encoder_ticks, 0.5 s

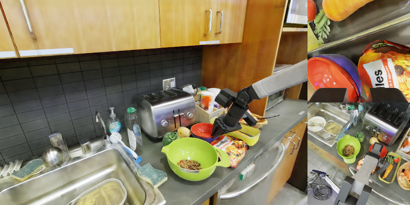R joints 7 110 74 -31 5 111, 449 81 67, 41 -4 -91, -88 25 -40, 5. Camera 79 613 469, 80 -49 -34, -54 -84 -7
2125,3296,2887,1700,2100,3305,5

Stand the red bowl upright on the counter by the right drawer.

2127,3263,2907,1682,2099,3308,0
